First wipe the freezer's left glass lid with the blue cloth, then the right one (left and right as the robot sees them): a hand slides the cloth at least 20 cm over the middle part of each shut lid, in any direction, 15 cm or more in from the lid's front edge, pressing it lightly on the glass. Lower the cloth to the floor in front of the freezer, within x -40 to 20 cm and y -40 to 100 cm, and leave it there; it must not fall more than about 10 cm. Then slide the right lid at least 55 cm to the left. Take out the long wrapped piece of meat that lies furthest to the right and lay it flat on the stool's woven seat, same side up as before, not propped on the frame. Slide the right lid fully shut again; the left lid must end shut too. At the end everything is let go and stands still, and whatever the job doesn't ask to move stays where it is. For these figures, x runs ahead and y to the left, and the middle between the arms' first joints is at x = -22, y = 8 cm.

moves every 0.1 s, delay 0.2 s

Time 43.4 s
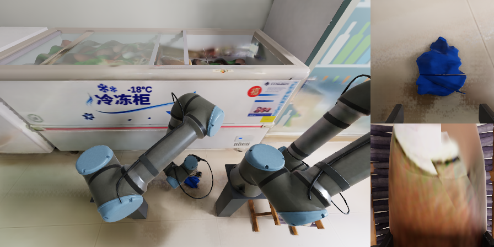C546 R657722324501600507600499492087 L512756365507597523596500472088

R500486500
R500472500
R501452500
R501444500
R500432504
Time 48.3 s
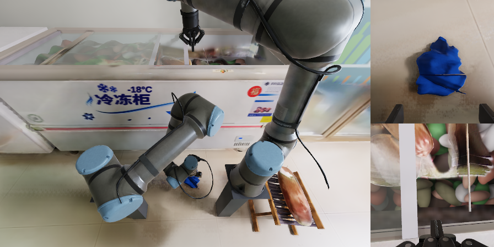C546 R506576460514598517599486502000 L512756365507597523596500472088

R459520519
R476513511
R489505505
hold
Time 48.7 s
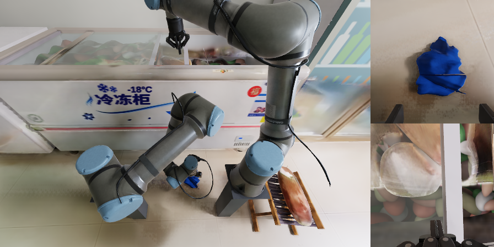C546 R490583467514598517599485502000 L512756365507597523596500472088

hold
R503508501
R506518501
R512523500
R514519500
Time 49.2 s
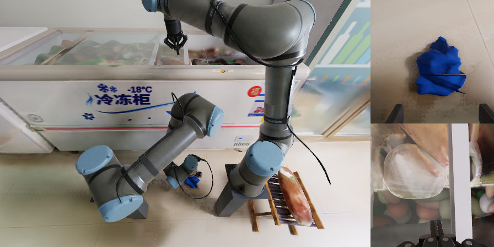C546 R489585468514598517599486502000 L512756365507597523596500472088

R518510500
R519504500
R533500501
R546500501
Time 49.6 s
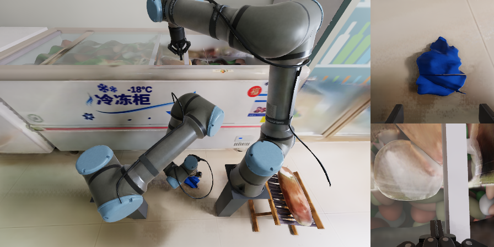C546 R494591468514598517599486502000 L512756365507597523596500472088

R565501501
R570500501
R576500501
R577500502
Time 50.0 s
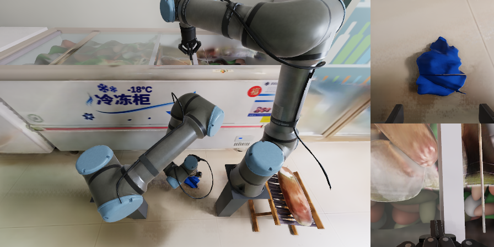C546 R511591468514598518599486502000 L512756365507597523596500472088

R577500501
R577500501
R577500501
R576501501
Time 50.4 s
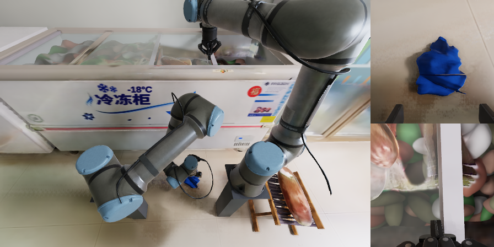C546 R538591469514597518599486502000 L512756365507597523596500472088

R577501501
R577501501
R577501501
R577501501
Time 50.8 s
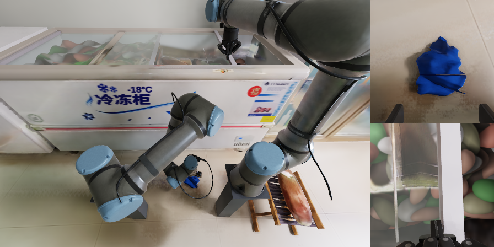C546 R565591470514597518599486502000 L512756365507597523596500472088

R577500500
R577501501
R576501501
R576501502
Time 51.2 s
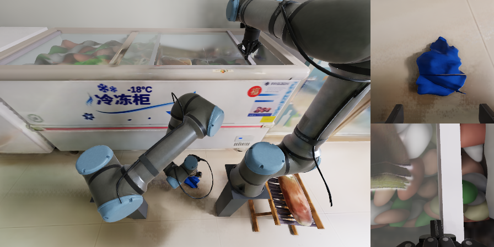C546 R592591470514597518599486502000 L512756365507597523596500472088

R576501501
R575501501
R567501501
R559501501
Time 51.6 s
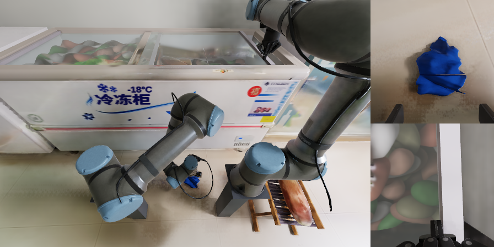C546 R619590471514597518599486502000 L512756365507597523596500472088

R540501501
R527501500
R514501500
R512500500
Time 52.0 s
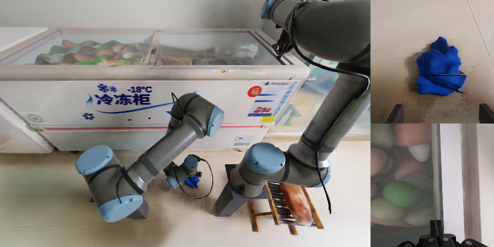C546 R639591471514597518599486502000 L512756365507597523596500472088

R506501500
R504501499
hold
hold
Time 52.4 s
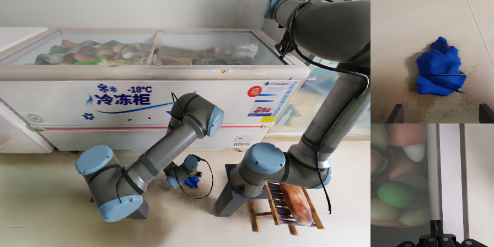C546 R642590472514597518599486502000 L512756365507597523596500472088

R496490499
R490478499
R484465493502499502521
R481461488503499504521
R479459478505499507540
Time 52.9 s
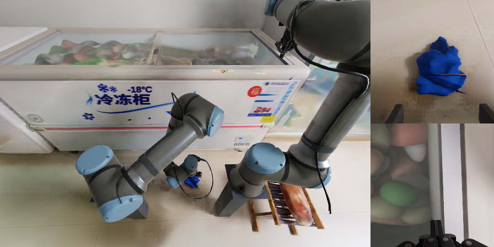C546 R640586471514598517599486502001 L512756365507597523596500472088

R479460473505500509540
R481463472506500509540
R483468475505500508540
R490481486503500504540
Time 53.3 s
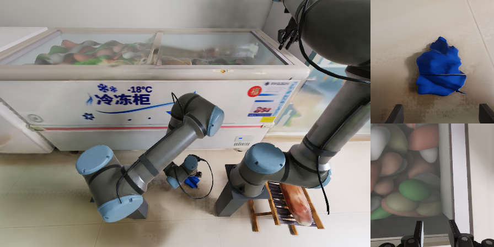C546 R633572464505597523600494502040 L512756365507597523596500472088

R495492493501500502527
R500500499500500500514
hold
hold
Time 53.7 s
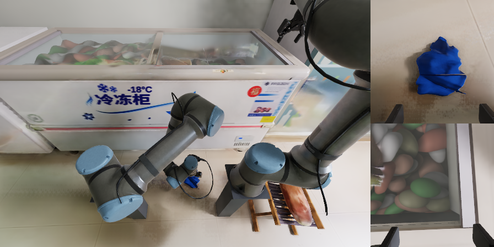C546 R630566459500596526600499502086 L512756365507597523596500472088

hold
hold
hold
hold
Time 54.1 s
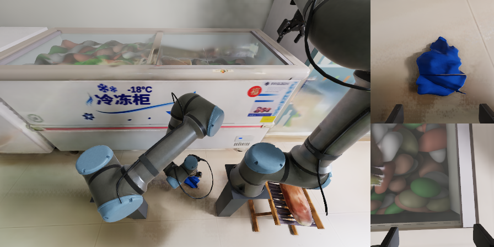C546 R630566459500596526600499502087 L512756365507597523596500472088

hold
hold
hold
hold
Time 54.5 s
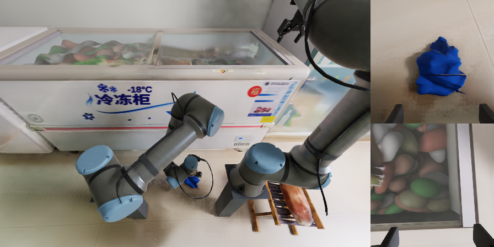C546 R630566459500596526600499502087 L512756365507597523596500472088

hold
hold
hold
hold
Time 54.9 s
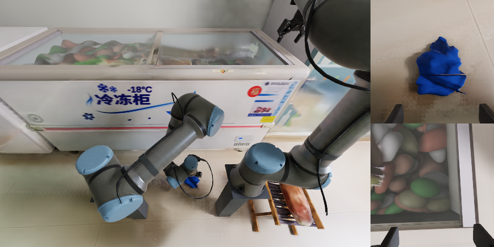C546 R630566459500596526600499502087 L512756365507597523596500472088

done
